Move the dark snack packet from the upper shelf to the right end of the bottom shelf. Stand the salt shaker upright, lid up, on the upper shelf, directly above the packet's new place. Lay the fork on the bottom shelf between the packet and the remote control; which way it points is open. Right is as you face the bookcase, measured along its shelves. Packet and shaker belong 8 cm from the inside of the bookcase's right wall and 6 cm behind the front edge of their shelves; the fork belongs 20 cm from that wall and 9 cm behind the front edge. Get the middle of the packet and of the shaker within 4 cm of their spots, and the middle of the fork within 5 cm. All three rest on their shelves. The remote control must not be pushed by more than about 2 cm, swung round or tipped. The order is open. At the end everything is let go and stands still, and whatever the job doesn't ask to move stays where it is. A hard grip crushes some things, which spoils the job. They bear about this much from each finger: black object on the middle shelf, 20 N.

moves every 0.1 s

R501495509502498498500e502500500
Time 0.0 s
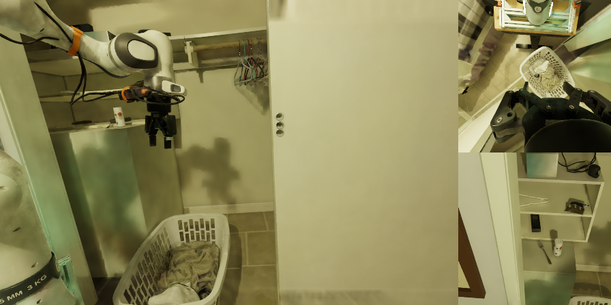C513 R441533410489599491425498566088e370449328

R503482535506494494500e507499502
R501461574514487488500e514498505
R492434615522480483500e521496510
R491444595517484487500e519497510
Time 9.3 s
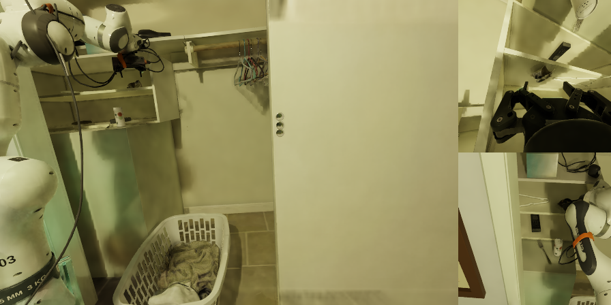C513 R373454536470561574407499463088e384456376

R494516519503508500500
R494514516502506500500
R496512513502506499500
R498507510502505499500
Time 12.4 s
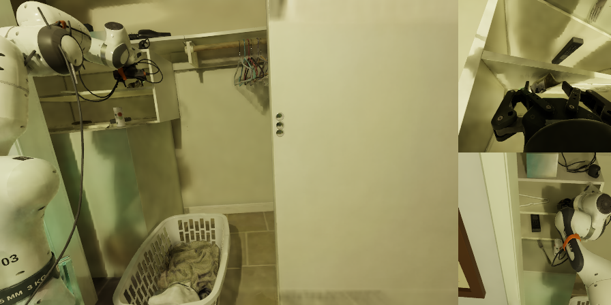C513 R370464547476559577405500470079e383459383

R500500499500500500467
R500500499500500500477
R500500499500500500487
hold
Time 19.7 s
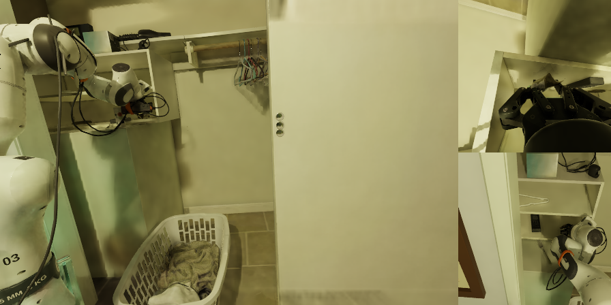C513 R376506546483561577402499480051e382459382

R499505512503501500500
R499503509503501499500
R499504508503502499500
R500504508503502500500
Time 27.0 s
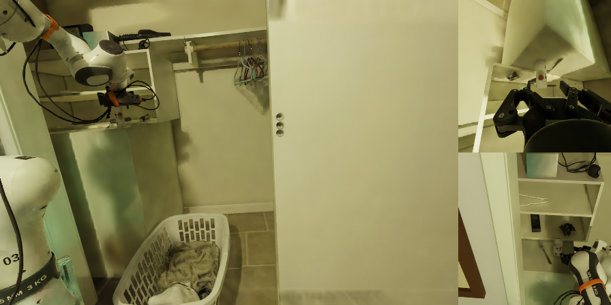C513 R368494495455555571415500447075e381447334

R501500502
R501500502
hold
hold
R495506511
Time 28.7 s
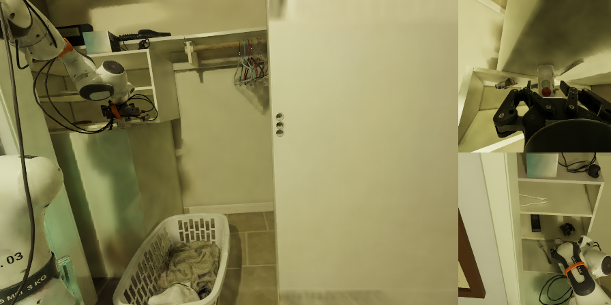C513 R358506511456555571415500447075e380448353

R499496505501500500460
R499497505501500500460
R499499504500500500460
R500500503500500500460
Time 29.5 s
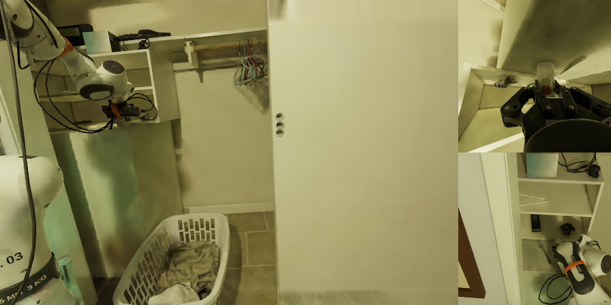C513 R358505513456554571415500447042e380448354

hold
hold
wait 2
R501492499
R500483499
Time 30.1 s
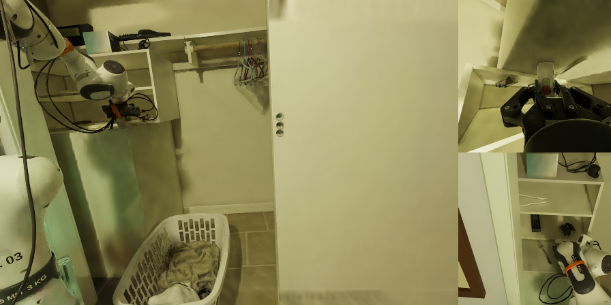C513 R359505513456554572415501447042e380448354

R499477499
R497472498
R496478496
R495484494
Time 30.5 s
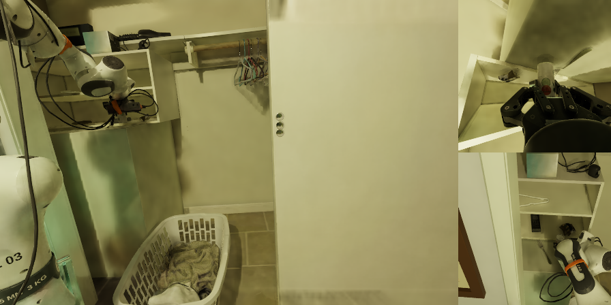C513 R359500515457554573415503448042e380448354

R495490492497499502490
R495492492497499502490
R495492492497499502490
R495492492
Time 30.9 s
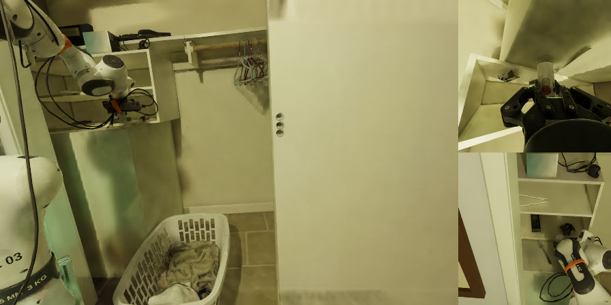C513 R359500514457554572415501448042e380448354

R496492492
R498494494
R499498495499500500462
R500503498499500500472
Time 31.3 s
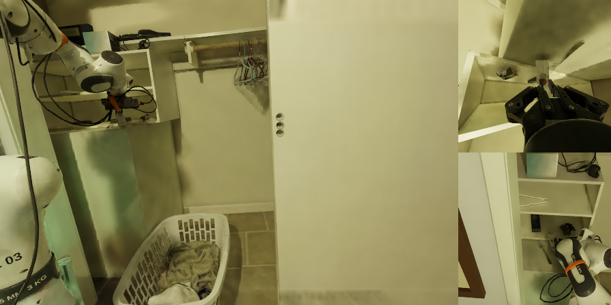C513 R358496513455554571415500447015e380448352

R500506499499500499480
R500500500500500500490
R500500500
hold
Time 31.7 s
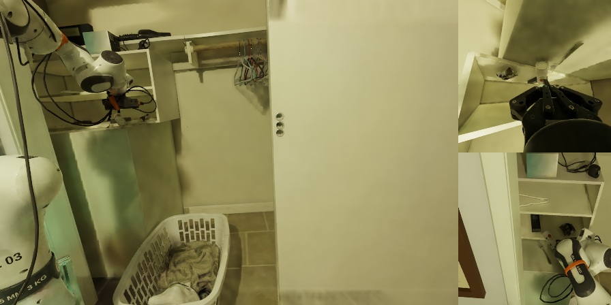C513 R358497513455554571415500447000e380448352

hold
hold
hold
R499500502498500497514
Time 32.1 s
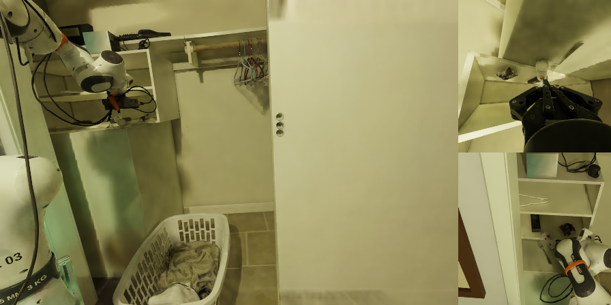C513 R358497513456555571415500447002e380448352

R498501504495500495505
R496502508491500491511
R494501513488500488500
R494501518486501485517
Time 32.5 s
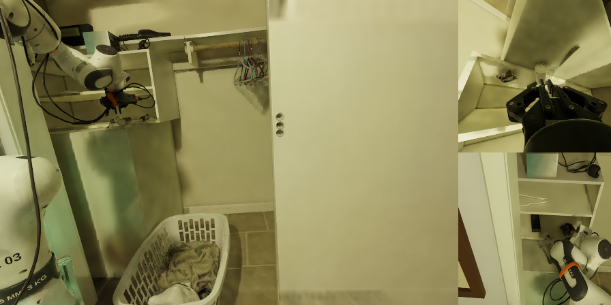C513 R357498512462566565416504447016e380448353

R493502523485501484511
R493503526484501484518
R493503528484501485510
R494502529485501486517
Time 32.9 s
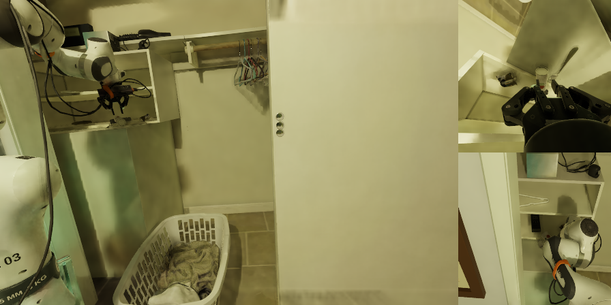C513 R356499514477582552416510446037e380450361

R493501529486500486509
R491501528488500488514
R488501527489500489507
R487500524492499492505
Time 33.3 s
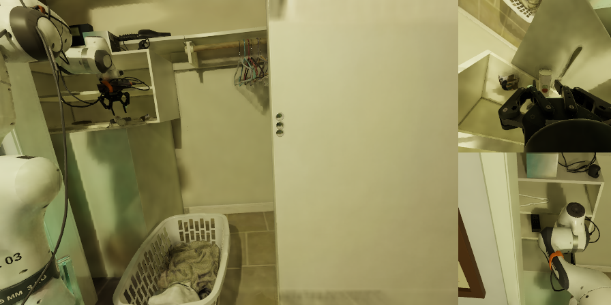C513 R357500517489591540417514446052e379454372

R486500523492499493507
R487500522492499492507
R487500521493499492508
R486500521494499493500
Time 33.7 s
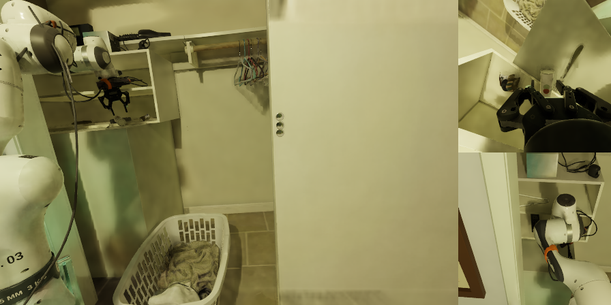C513 R356500520498595532418517445061e377459381

R486500519497499496500
R488500517
R489500513
R490500510
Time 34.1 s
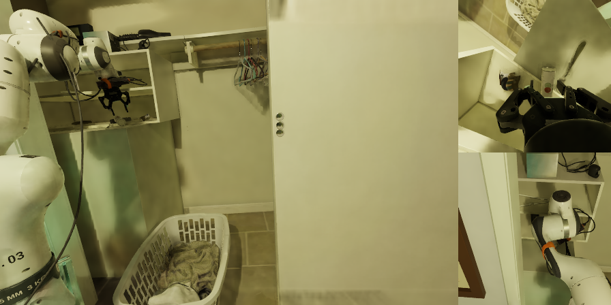C513 R355500522500596529419517444063e376462387

R490499508
R490500508
R491500507
R494501506
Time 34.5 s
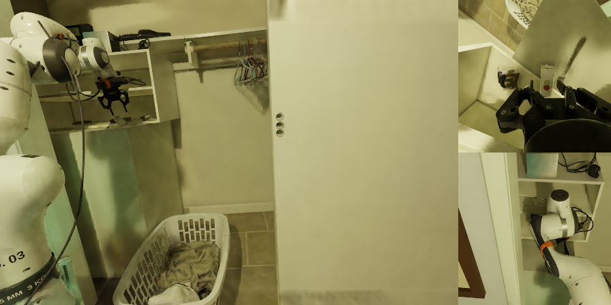C513 R353500524500595530419517444063e375463388

R497500503
hold
hold
R501499499
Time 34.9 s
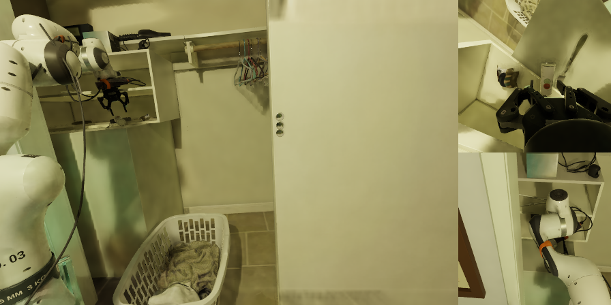C513 R353500524500595530419518444063e374464389

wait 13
R497508501499499500500
R494516503
R491522506499498501500
R490526509
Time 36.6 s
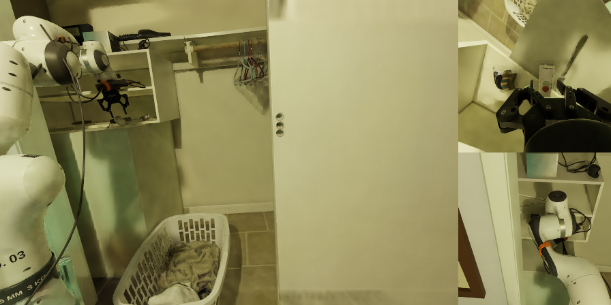C513 R352504524500596528420517443063e374464390

R491524511
R492521512
R494517512
R495514512
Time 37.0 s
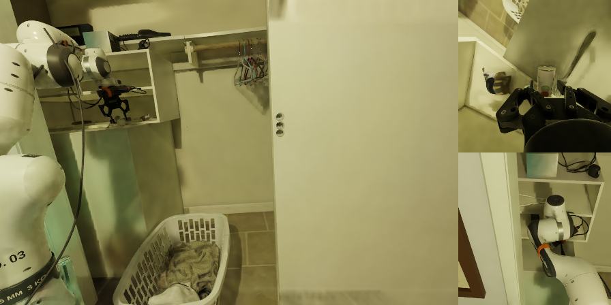C513 R350511525500596527420516442063e374465391

R496509510
R496505509
R497502508
R497500508
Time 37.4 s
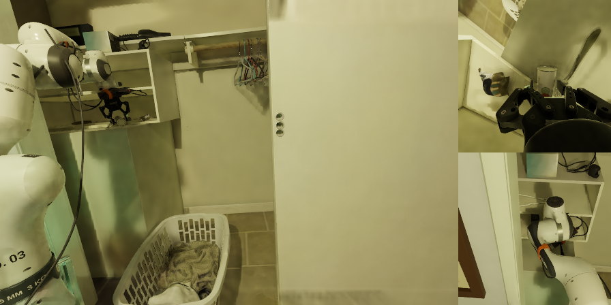C513 R350512526500596527420516442063e374466391

R497500507503499501460
R497500507503499501460
R498501506502500501460
R498501504501500501460
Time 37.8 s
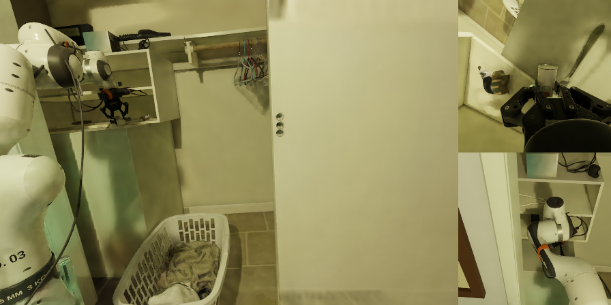C513 R350512527499596528420517442042e374466391

R499501503501500501460
R499501502500500500460
R499501501500500500460
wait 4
R503492497
R505484493
R507478491
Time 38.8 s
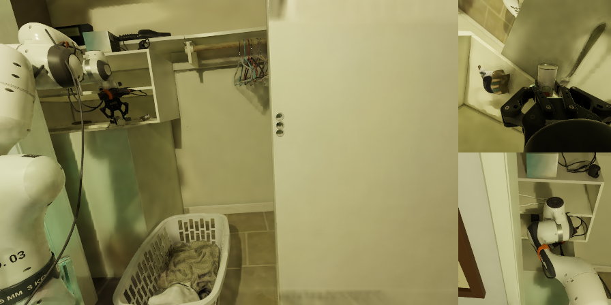C513 R350512528499596529420517442042e374466391

R509473488
R509475488
R508480487
R506485488
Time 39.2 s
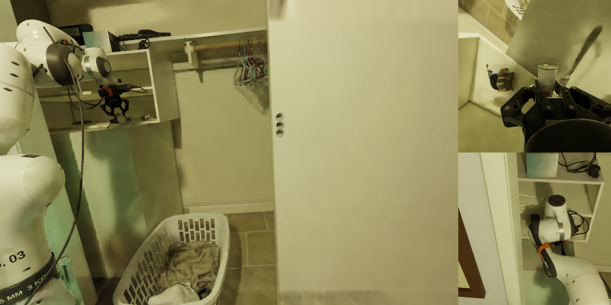C513 R351508527499595531420518443042e374465390

R505488488
R504489489
R504489489
R503490491
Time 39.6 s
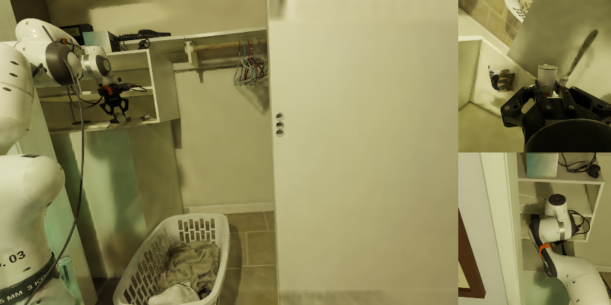C513 R352507526499596530420517442042e375465390

R502492493
R501496496
hold
R499502500
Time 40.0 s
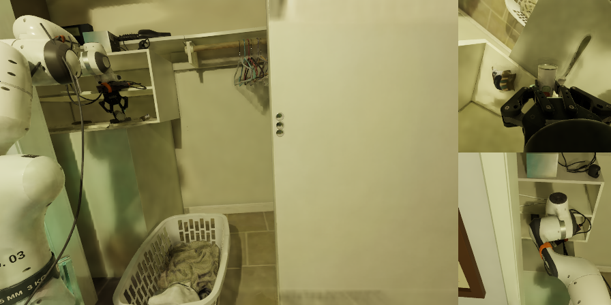C513 R352505524500596529420517442042e375464389

R499503501
R499502501
R499502501
R500502501
R500502501
R500502501
R500502501
R500502501
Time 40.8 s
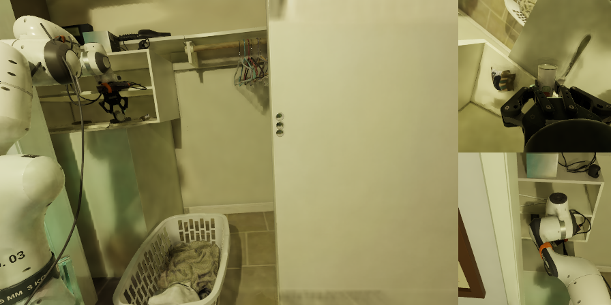C513 R352505524499596529420517442042e375464389

hold
hold
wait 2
R503495497503502502490
R506490493506505504490
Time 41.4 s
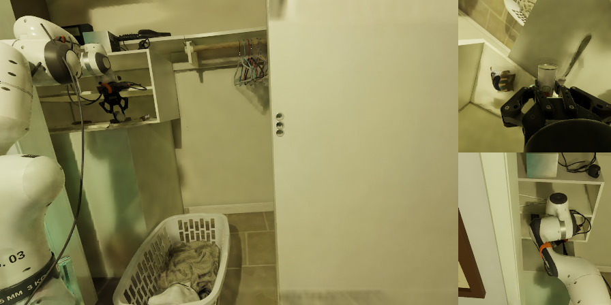C513 R352505525498596529420516442042e375463388

R512480486511509506490
R517472476514513508490
R521467467516516510490
R523466460517518511490
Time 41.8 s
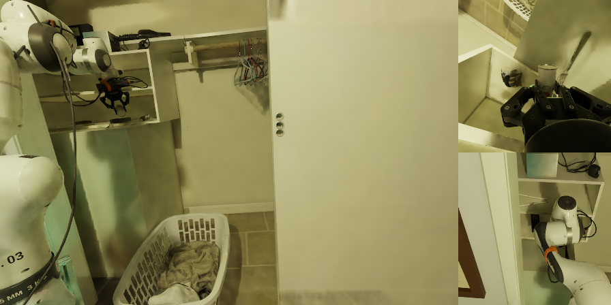C513 R356497523494590542413517453042e378457378

R525467456517519512490
R525470455517519512490
R524471455518519512490
R524472457518519512490
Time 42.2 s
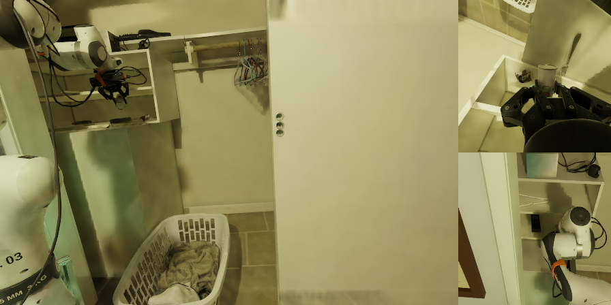C513 R363486515493581559405513471042e380450359

R523472459518518512490
R522471461519517512490
R521469469521515512490
R520467476522513511490
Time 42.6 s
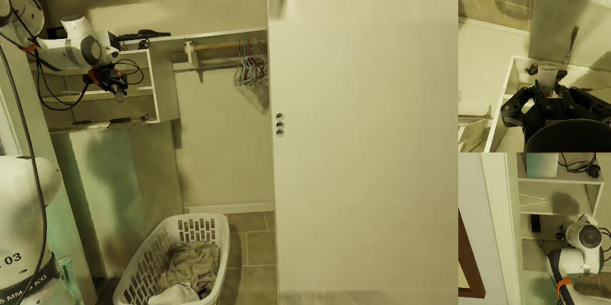C513 R369476507495567575401506488042e380447343

R518467487524510509490
R516467497525507507490
R514467507526504505490
R512468514526503503490
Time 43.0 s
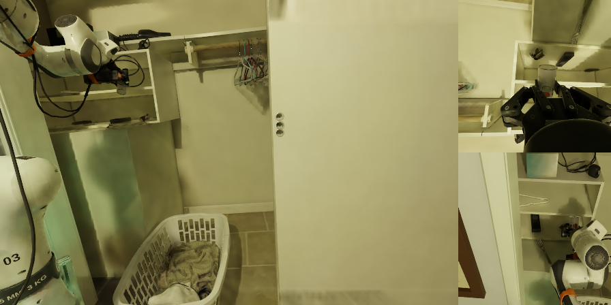C513 R374465508497545589400502495042e380447338

R511467519527502502490
R509467524527501502490
R507467528527500502490
R505467530527500501490
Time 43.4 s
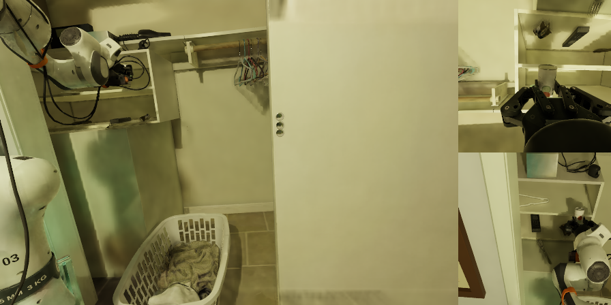C513 R378456513498519598400501498042e381447344

R505470537524500501490
R504471545522500501490
R502475542517499501490
R499482547512499501490
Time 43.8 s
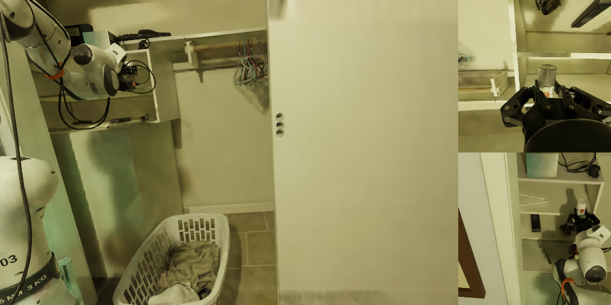C513 R380451522498501600400500498042e381449356

R498487551509499500490
R496488544507499500490
R496490547506499500490
R495492547505499500490
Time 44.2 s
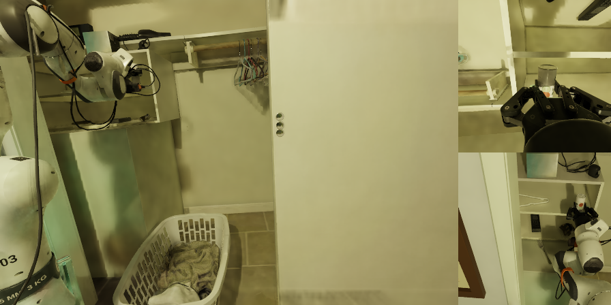C513 R381451534498497600400500498042e383452368

R494492544505499499490
R494495541504499499490
R493496536504499499490
R492497531503499500490
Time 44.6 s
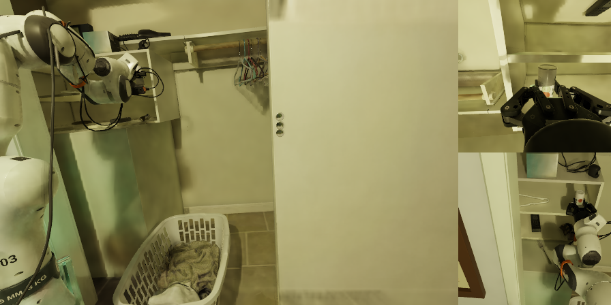C513 R382452543498495600400500498042e383456378

R491495524
R491497519
R491498515
R492499513
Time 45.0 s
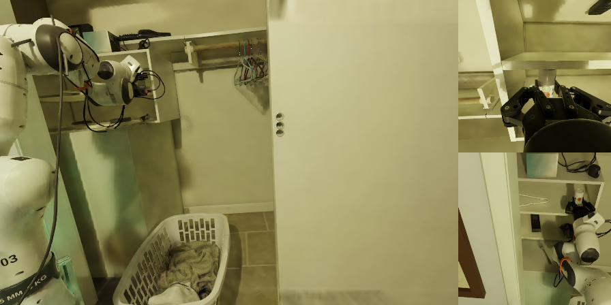C513 R381454547498495600400500498042e384459382

R492500511
R492501510
R492502509
R492500507
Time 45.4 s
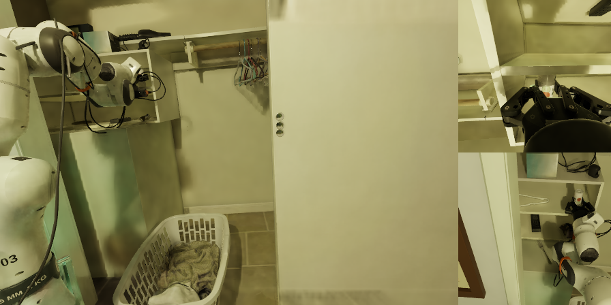C513 R381455549498495600400500498042e384460383

R492500507
R492500506
R492500506
R492500506
R492500506
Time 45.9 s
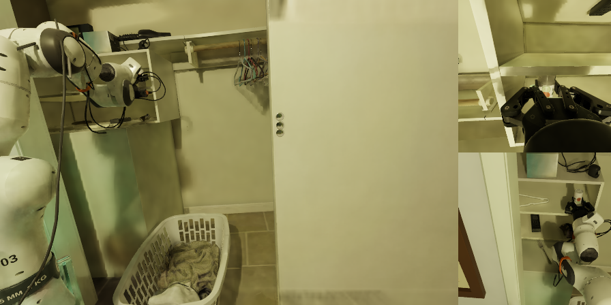C513 R381455549498494600400500498042e383460384

R493500505
R495500504
R497500502
hold
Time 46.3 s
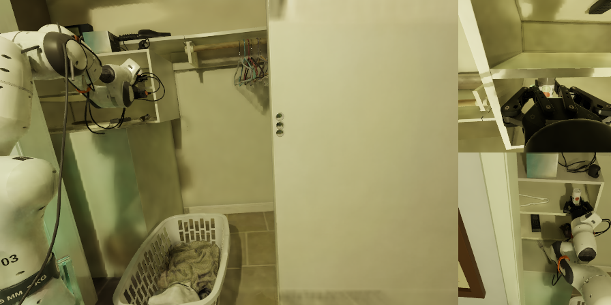C513 R379455550497493600400500497042e383461386

hold
hold
hold
R501500499500501500523
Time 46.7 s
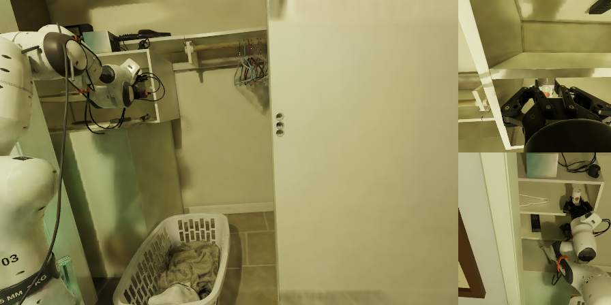C513 R379455550497493600400500497042e383461386

R501500499500501500523
R501500499500500500523
R501500499500500499515
R502499499500500499505
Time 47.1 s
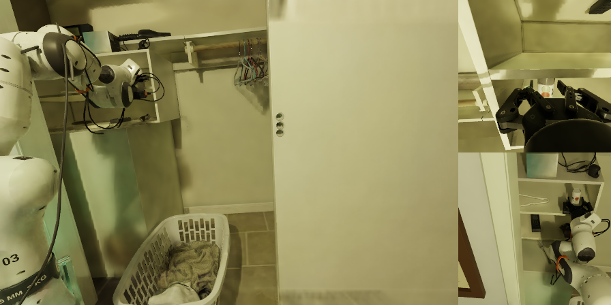C513 R379455550498493600400500498064e382461386

R502499499
hold
hold
hold
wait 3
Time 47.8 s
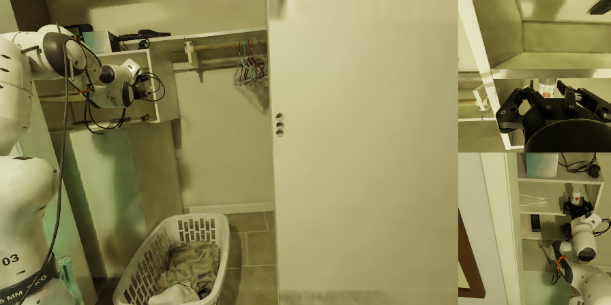C513 R380455550498493600400501498064e383461386

R500498488
R499496477
R499496463498500501500
R497498452496500501500
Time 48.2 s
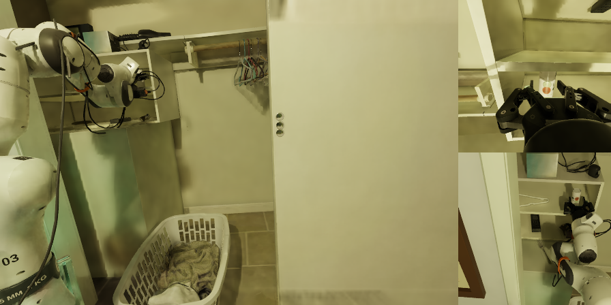C513 R380453547498492600400502498064e383459382

R493504447488499501500
R490510445482499502500
R488517448475499502500
R487520450471499502500
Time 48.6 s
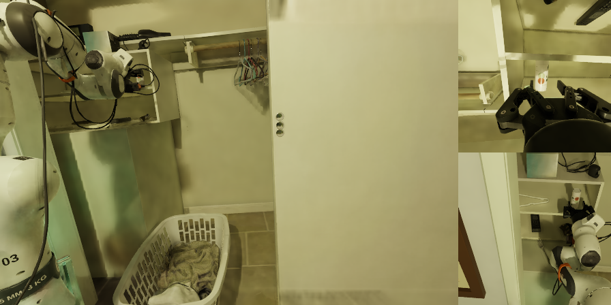C513 R377452536497506600400503497064e382452368

R483525451470498501500
R481529452470497500500
R479537455473495500500
R477542458477493500500
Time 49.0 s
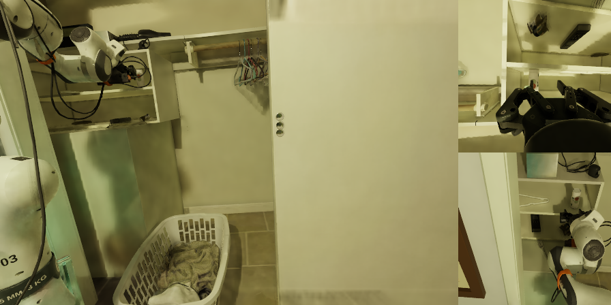C513 R372458525493532594400503492064e380448354

R475543463481492500500
R474545467485490500494
R474546469487488500494
R473547470489487500500
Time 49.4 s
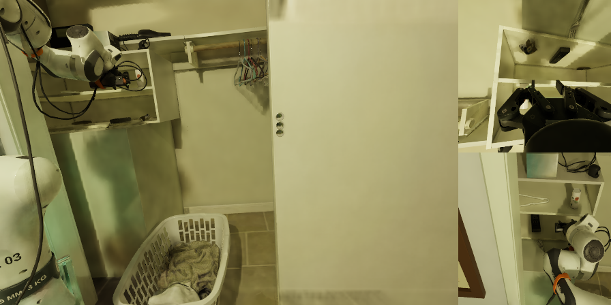C513 R365469518485545588402503482057e380448348

R479536475491489500500
R478535476493489500500
R477537475493488500500
R474541474493486500500
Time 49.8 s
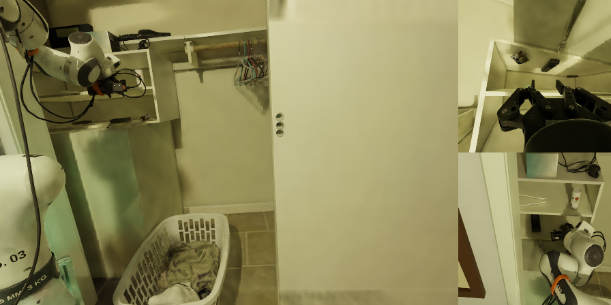C513 R359479513477550584404503472057e381447347

R479533477494489501500
R480530478494489501494
R481527479495490501494
R482525479495490501500
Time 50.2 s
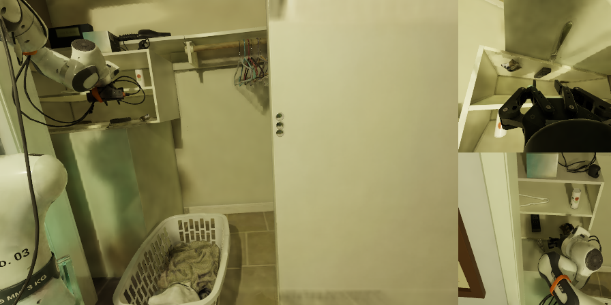C513 R354487510470554579407503463051e382447346

R483522481495491501500
R485519482496492502500
R488515484496494502500
R490513485497495502500
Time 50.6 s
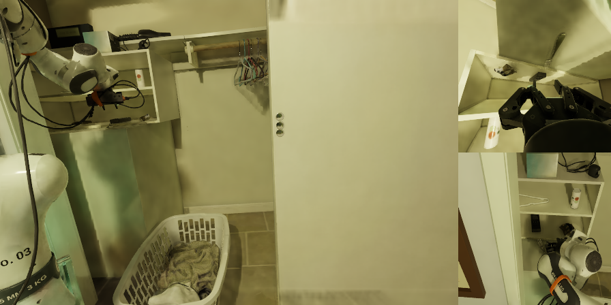C513 R351492508467556576409503458051e382447346

R490512485497495502500
R490511485497495502500
R490511485497495502500
R490511486497495503500
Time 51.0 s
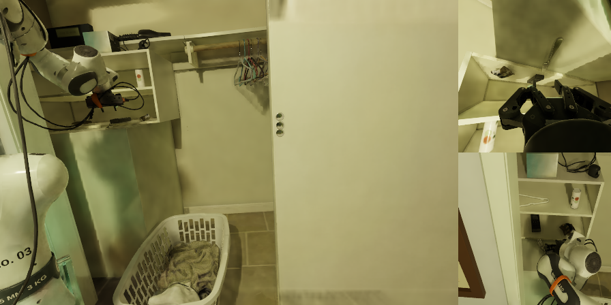C513 R350494507465557575411503456051e382447346

R491509487497496503500
R492507488497496503500
R494505489498497503500
R494504489498497503500
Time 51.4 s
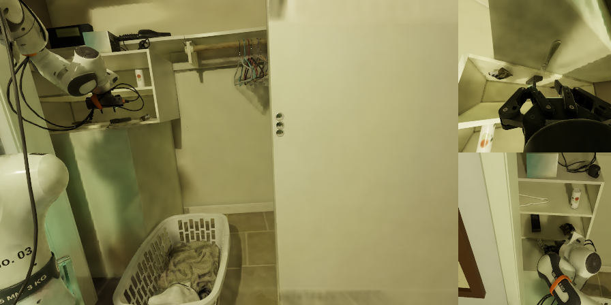C513 R349496506464557574411503454051e382447346

R494504489498498502500
R494504489498498502500
R495503491498498502500
R498501493
